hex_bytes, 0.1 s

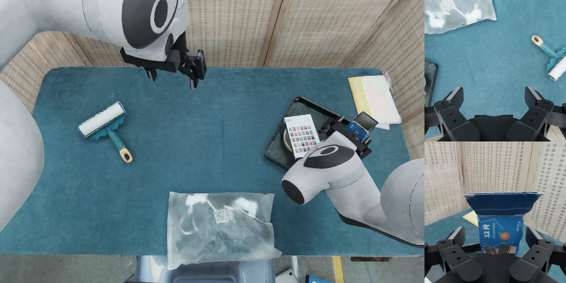R 432 691 320, 73 27 63, 66 -4 -75, 85. L -83 479 340, -1 100 -4, -97 0 23, 85. Camera 863, 1 93 37, 100 -1 0

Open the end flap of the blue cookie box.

8057FF801800800800000800800800800800800000
